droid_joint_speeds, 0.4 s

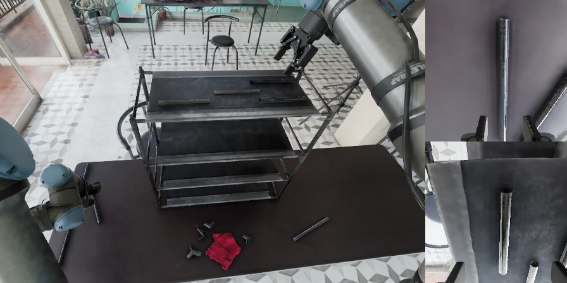R joints -86 -114 -51 -102 116 95, 660 -318 610, 0 42 -91, -100 0 0, 87. L joints -69 -129 -126 2 90 -183, 550 419 78, 24 10 -97, -41 91 -1, 41. Camera 74 -4 945, 65 -13 -75, -13 -99 6

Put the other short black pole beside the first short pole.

[0.00, 0.00, 0.00, 0.00, 0.00, 0.00, 0.00, 0.00, -0.12, -0.05, 0.16, 0.00, 0.00, 0.54]
